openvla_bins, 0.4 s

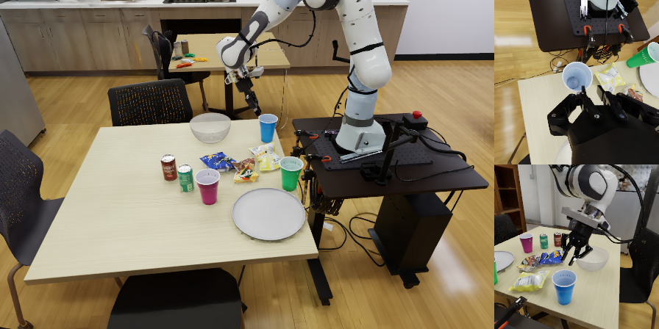R 50 -242 1497, 46 83 31, -13 41 -90, 33. Camera 859, 0 -80 -60

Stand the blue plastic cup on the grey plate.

142 115 151 128 128 128 94
